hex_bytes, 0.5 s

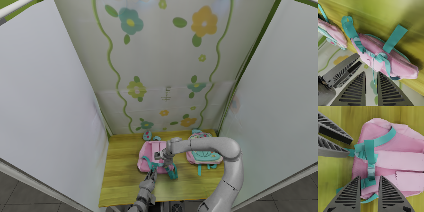R 47 1152 476, -14 98 11, -12 -12 99, 48. L -29 1130 409, 25 42 87, -83 55 -2, 29. Camera 1259, 1 73 68, 100 -1 0

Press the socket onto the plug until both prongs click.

7D87FE77A8008008009567E27F5797800800800BF5
